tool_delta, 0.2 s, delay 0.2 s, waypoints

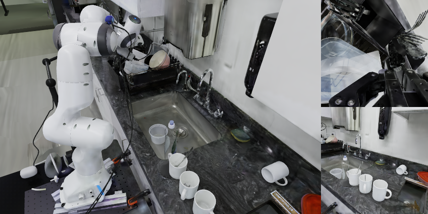R -241 580 1264, -32 86 41, -88 -43 21, 9. Camera 949, 1 61 79, 100 -1 0

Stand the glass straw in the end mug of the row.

R503499497501500500491
